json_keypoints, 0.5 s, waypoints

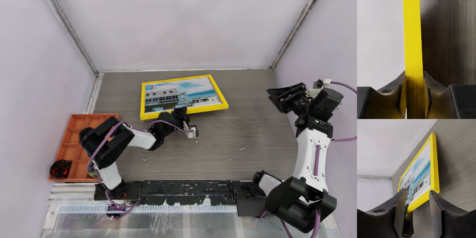R 328 -351 281, 93 20 -30, -16 -50 -85, 34. L 359 -5 115, 64 -73 -24, -37 -1 -93, 21. Camera -115 14 859, 50 2 -87, 0 -100 -2
{"right": {"points": [215.6, -375.2, 316.3, 332.0, -337.8, 303.3, 323.3, -364.8, 257.9]}, "left": {"points": [281.9, 82.1, 144.9, 351.3, -5.4, 96.6, 366.4, -4.8, 134.4]}}

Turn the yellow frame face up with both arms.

{"right": {"points": [215.9, -375.9, 317.1, 332.4, -338.3, 305.4, 324.0, -366.0, 259.3]}, "left": {"points": [281.7, 82.4, 96.2, 348.3, -13.3, 65.0, 354.8, -13.5, 90.9]}}
